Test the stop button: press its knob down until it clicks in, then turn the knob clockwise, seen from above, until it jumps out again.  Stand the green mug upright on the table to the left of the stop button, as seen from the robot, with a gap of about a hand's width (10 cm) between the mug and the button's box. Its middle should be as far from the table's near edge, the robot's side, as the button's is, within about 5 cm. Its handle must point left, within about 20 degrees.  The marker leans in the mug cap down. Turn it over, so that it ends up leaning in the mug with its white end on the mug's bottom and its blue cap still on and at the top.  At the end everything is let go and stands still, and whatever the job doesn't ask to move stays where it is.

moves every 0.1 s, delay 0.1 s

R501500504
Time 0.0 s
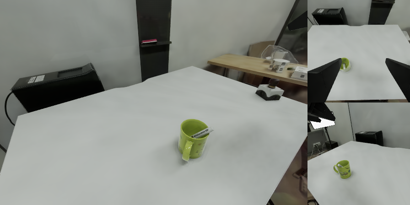C535 R563509318459564565584500554087

R503501514499503500500
R507504528498507499500
R513507543498511499500
R521511556498514499500
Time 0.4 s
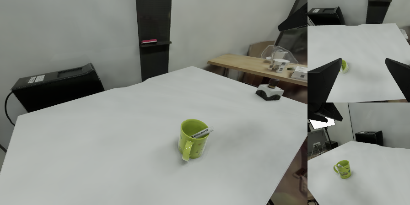C535 R565510326463565566587500549086

R529515565497516499500
R539521572496518499500
R550528576496519499500
R561535575496520499500
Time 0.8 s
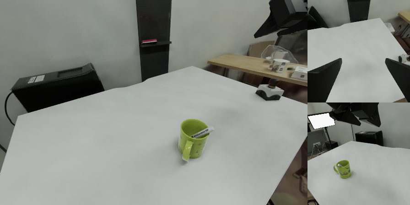C535 R578518353480569569596500528086

R571542571495521499500
R578547564495520499500
R583550556496520500500
R584552544496519500500
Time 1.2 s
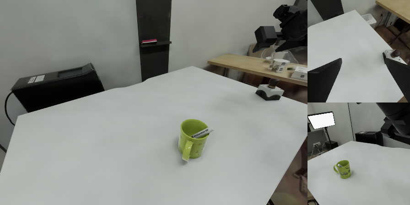C535 R608537380501574567600500500086

R581551533497517500500
R574546523497514500500
R562540514498512501500
R546530508498509501500
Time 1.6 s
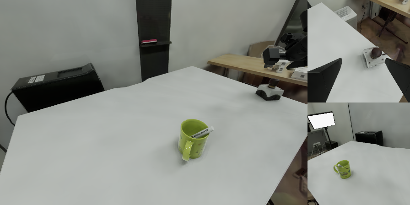C535 R639557392515578561597499477086

R527518504499505500500
R510505502
hold
hold
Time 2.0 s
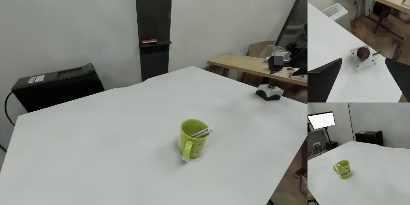C535 R649564393519578559596499471086

hold
hold
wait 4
R502503504503501499460
R504506508506501499460
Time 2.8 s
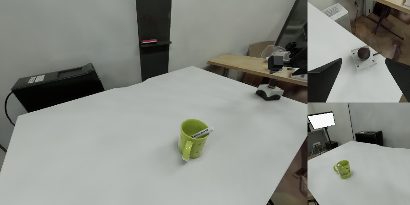C535 R649564393519578560596499471079

R504509509507501498460
R504508509507501498464
R505508509507501498486
R505508509507501498494
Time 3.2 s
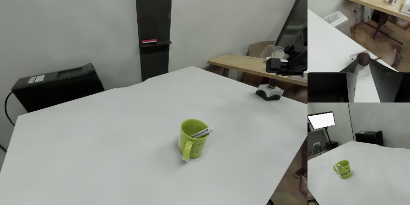C535 R650567397522571567595499470014

R505509509507501498507
R504509509507501498500
R502509505504501498500
R501510500
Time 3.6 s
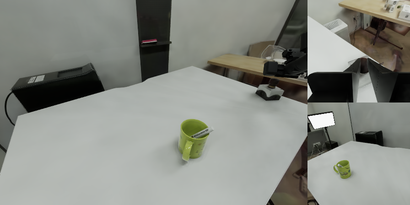C535 R652570401525564573595499468013

R500511498
R499511498
R499511498
R499513498
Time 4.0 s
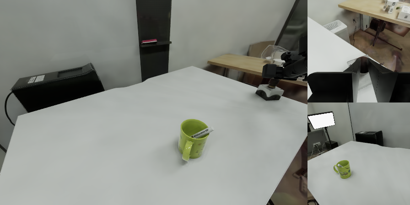C535 R652572401526562574595499468013

R499514497
R499515497
R499516496
R499518496497499501500
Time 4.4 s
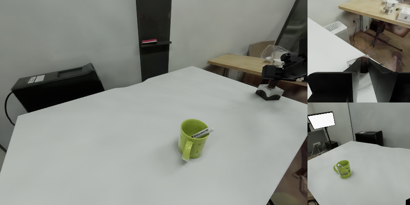C535 R652573401526561575595499468013

R499514496
R499513496
R499507497
R499500498
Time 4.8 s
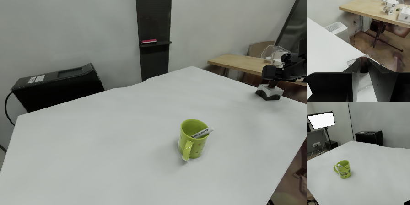C535 R652573401526560576595500468014

R500496500
R500493500
R500491501
R500488502
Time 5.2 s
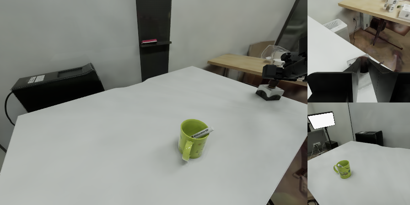C535 R652572400525564573595499468014

R500490500503505506540
R499494498506510511540
R499498496507513515532
R499499497507512514510
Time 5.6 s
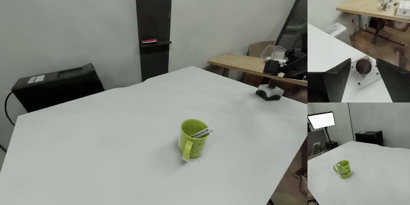C535 R652569400525563574591510460054

R499497497507512514500
R498498497507512514500
R498499498504507509500
R500500499501502503500
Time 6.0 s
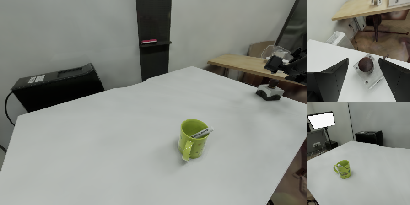C535 R652568399527561575579530447059

hold
hold
hold
hold
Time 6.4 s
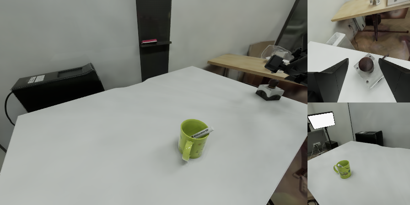C535 R652568399527561575579531447059

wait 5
R500505502502504505500
R501509503505509510500
R501512504506511512500
R501513504506511512500
R502512505504505507500
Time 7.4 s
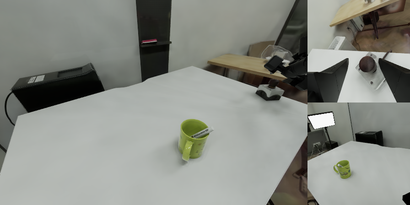C535 R652571400528560575568543440059

R503513506
R503509504
R501508502501497499500
R500507501502495498500
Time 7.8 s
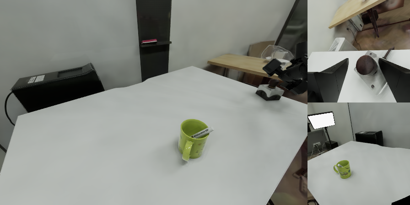C535 R653576402528559576564547440059

R499508500501496498500
R500506500
R500503500500500500491
R500502500500500500491
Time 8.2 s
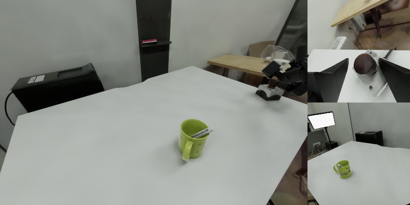C535 R653578402525557578568547444056

R501501500500500500482
R500501500500500500482
R500503500500500500482
R501506499500501500482
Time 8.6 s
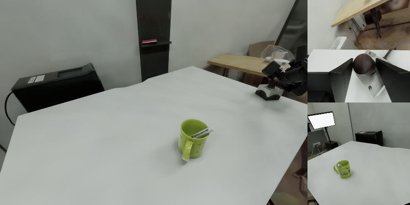C535 R653578402525557578568547444041

R500508498500500500491
R500509498500500500491
R499508498497505502491
R500507498495510504490
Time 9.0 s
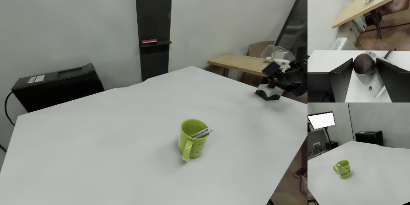C535 R653578402526555579568548444041

R500506498495513506490
R500507497494513506490
R499506498495514506490
R499507497495514506490
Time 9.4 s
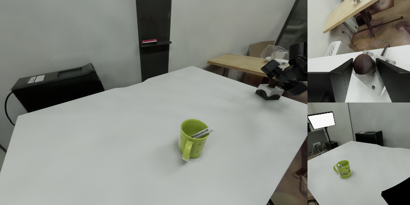C535 R654578402536561570553548430041

R499507497495515507490
R498507498495516508490
R498503498496515507490
R497499498497513506490
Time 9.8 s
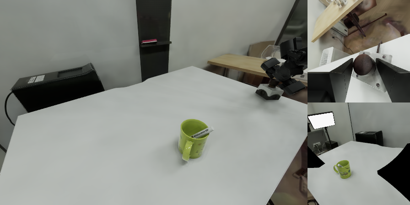C535 R654578401545568558533547418041

R497498499498507504490
R498498500499504502490
R499497501
R499497500499502501490
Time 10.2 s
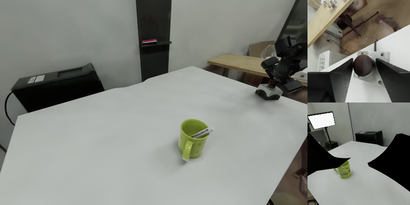C535 R654577401547572551522546414041

R499498500500501501518
R499500500500501501518
R499501500500500500513
R499499501
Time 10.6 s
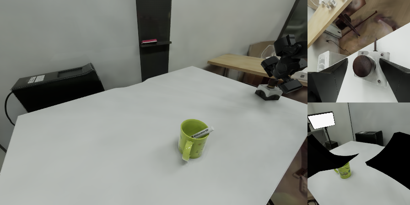C535 R653577401547573550520546414059

R498494498499498499500
R496488496498497498500
R496486495497496497500
R495487496497496497500
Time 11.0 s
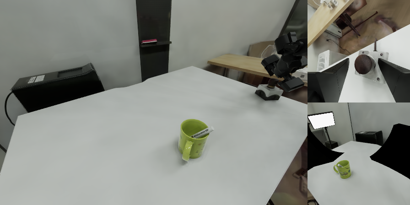C535 R652574400547573550523545414057

R495487495497496497500
R497492497498497498500
R496492496497496497493
R495490494496494496493
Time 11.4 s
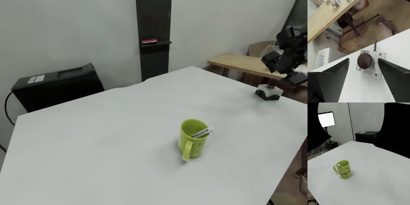C535 R651570398547573550529541413055

R494488493496493495500
R493488494496493495500
R495491495496495496500
R498495497486481485485
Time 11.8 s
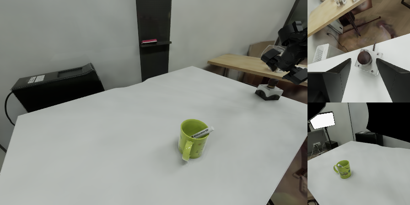C535 R649565396547573550539534414049

R500498499477466474491
R500500500483474480494
R500500500495492494500
R499501500500501501495
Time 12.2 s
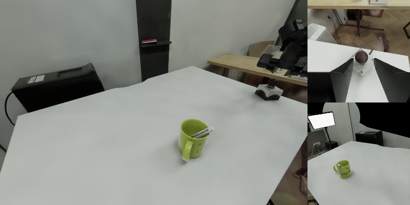C535 R648565396547572550570504428034

R500500500500500500507
hold
hold
hold
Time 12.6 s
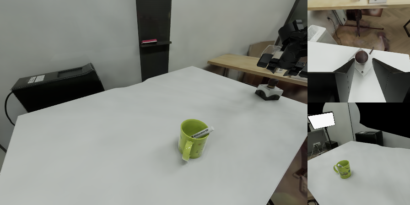C535 R648565395547572550569505428034

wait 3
R494500500499498500500
R476502499495493498500
R451502496490485496500
R426503491485476494500
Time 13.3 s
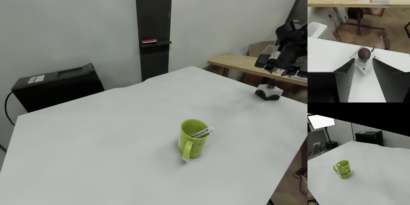C535 R642565395545574550573501432034

R408504483482469491500
R396504473479464489500
R390504460478459487500
R388502447477455486500
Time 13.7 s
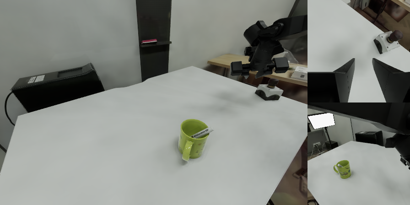C535 R605566386533582547594478473034

R392500435477452484500
R400499424478451482500
R412497416479451482500
R427495414481453482500
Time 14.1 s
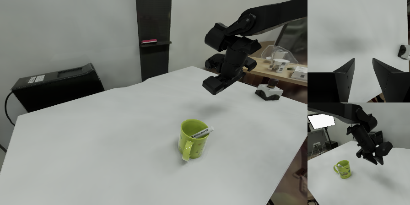C535 R563565359523590538580460546034

R442494415482455483500
R456494420484458484500
R469494429487464485500
R479493443490471488500
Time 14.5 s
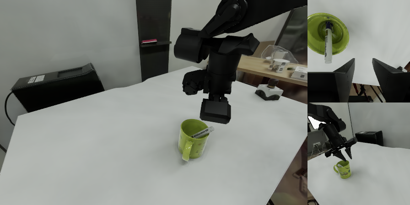C535 R541562326523593529528465589034

R487495457493479491500
R493497475496487495500
R497499490498495498500
hold
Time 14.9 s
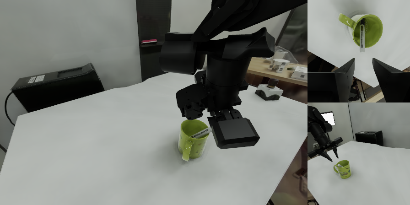C535 R536560311525593528499472596034

hold
hold
hold
R500513505
R501536513501501501500
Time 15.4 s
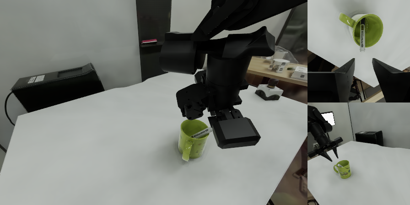C535 R536561311525593527499472596034

R503543514
R502525507
R500505502
hold
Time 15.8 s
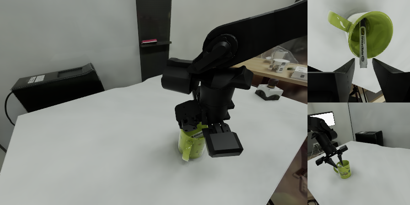C535 R537573315525593527501471596034

hold
hold
R500500501500500500466
R501501500500500500466
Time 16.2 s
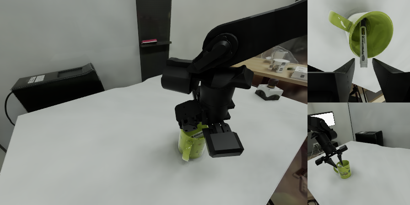C535 R537573315525593528501471596027

R500500500500500500481
R500501500500500500488
R501500501500500500488
R500501500500500500488
R501492499501502502490
R505473496502505507490
